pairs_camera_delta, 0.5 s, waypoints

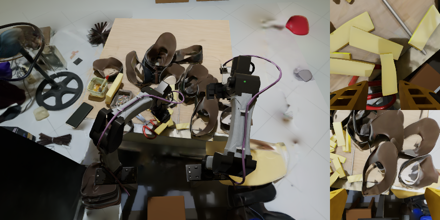R 242 -72 785, -1 1 100, 100 -2 1, 93. L -11 37 974, 23 43 87, 66 59 -46, 33. Camera 963, -2 -47 -88

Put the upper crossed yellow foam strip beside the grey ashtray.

R: position x=+0 y=+0 z=+0 | L: position x=-12 y=+29 z=-26 rotation rx=+5.6 ry=-5.7 rz=-4.3 grip=+13
